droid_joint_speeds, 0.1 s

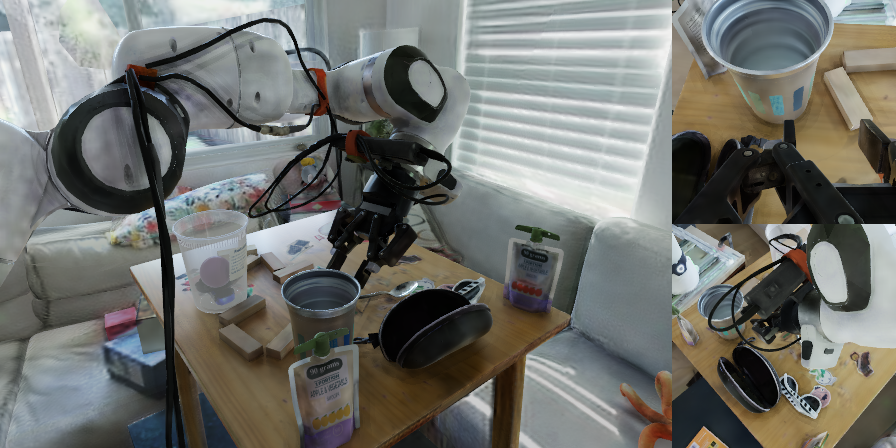R joints 10 43 -25 -54 5 49 -11, 521 -68 93, -74 -2 -68, 2 100 -6, 51. Camera 128 -458 398, 64 66 -38, 71 -70 -3

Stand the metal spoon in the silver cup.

[-0.19, 0.00, 0.00, 0.13, 0.62, 0.35, 0.86, 0.56]
